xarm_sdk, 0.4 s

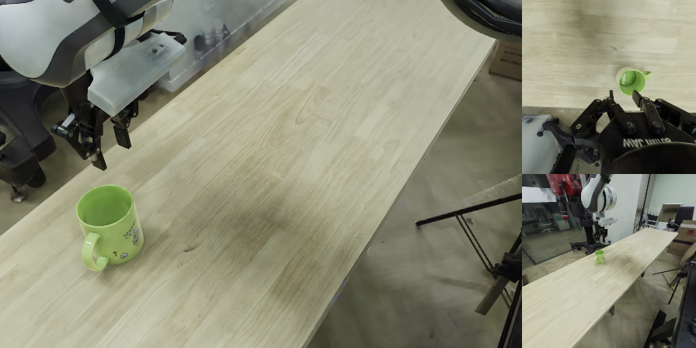R 737 -8 169, 0 -1 -100, -2 100 -1, 44. Camera 276 338 673, 36 -60 -72, -85 -52 0
arm.set_servo_cartesian([737.0, -7.5, 169.5, -179.6, -0.1, -178.8])
arm.set_gripper_position(448)

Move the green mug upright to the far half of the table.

finish()
